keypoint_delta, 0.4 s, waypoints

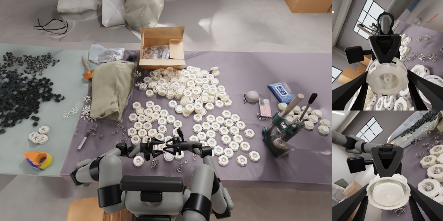R -9 1064 458, -100 -1 -4, -4 61 79, 60. L -18 1065 453, 100 0 2, 1 80 -61, 60. Camera 1203, 0 83 56, 100 0 0

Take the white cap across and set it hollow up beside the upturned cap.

R500500500501488484499512516 L500500500500494505500506495
